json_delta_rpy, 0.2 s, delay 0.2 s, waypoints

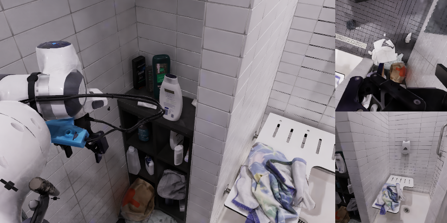R 411 75 329, -6 -1 -100, 22 98 -2, 89. Camera -93 -169 915, 78 1 -63, 1 -100 0

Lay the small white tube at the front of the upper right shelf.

{"arm": {"position": {"x": 107.6, "y": -66.3, "z": -20.8}, "rotation": {"roll": -2.0, "pitch": -16.4, "yaw": -2.0}}}
